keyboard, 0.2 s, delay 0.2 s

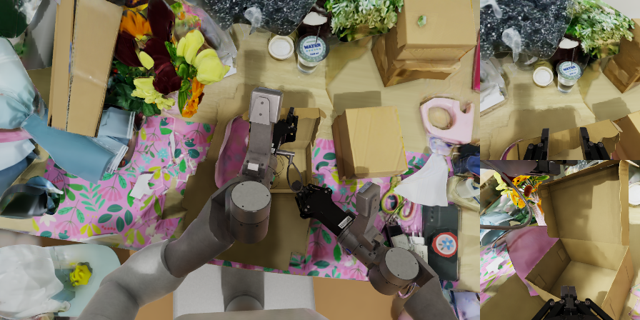R 122 889 163, -69 23 69, 71 41 57, 0. L 77 769 289, 28 50 82, 96 -14 -24, 38. Camera 973, 0 97 24, 100 0 0

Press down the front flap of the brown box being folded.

L> r3 w2 x1
